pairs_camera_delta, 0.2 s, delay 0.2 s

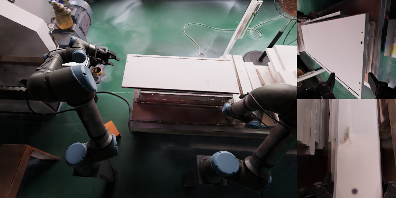R 670 96 1265, 2 24 97, 100 6 -4, 82. L -234 -264 1189, 74 28 62, -68 34 66, 69. Camera 1219, -1 -52 -86

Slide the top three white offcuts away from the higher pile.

R: position x=-1 y=+4 z=-5 rotation rx=+0.3 ry=+0.1 rz=-0.1 grip=-41 | L: position x=+0 y=+0 z=+0 rotation rx=-0.1 ry=+0.0 rz=+0.0 grip=-1
